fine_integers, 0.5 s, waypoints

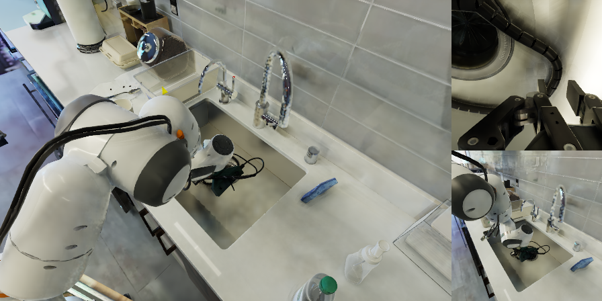R 582 -11 -143, 15 33 -93, -93 36 -2, 30. Camera 71 -327 762, 58 24 -77, 39 -92 0
58227,-1099,-14273,-15962,23133,2790,2959

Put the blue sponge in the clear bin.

58659,-4388,-5775,-13090,24305,2080,2971
